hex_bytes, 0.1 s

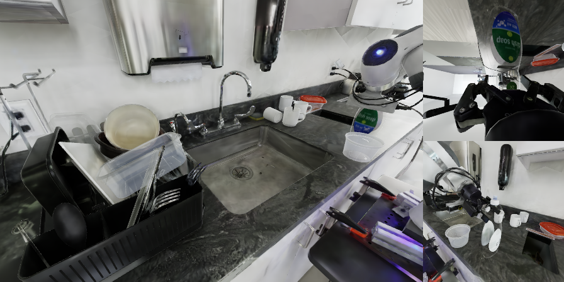R 692 198 701, 69 50 52, -60 0 80, 84. Camera 393, -1 49 87, 100 2 0

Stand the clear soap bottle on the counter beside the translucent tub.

7FF7FA807800800800005
